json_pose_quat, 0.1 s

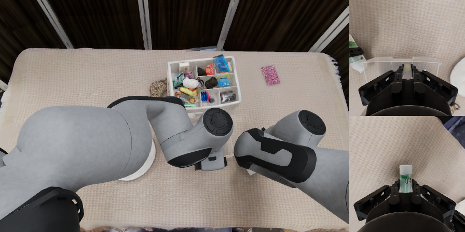R 404 -239 40, -9 16 -98, -52 83 18, 34. L 418 -75 44, 0 -1 -100, -18 98 -1, 20. Camera 239 24 860, 35 0 -94, 6 -100 2
{"right": {"position": [0.404, -0.239, 0.040], "rotation": [0.020, 0.274, -0.957, -0.088], "gripper": 0.034}, "left": {"position": [0.418, -0.075, 0.044], "rotation": [0.001, -0.092, 0.996, -0.004], "gripper": 0.020}}

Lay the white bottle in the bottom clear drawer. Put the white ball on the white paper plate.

{"right": {"position": [0.405, -0.243, 0.071], "rotation": [0.022, 0.274, -0.957, -0.088], "gripper": 0.000}, "left": {"position": [0.416, -0.073, 0.072], "rotation": [0.000, -0.092, 0.996, -0.001], "gripper": 0.000}}
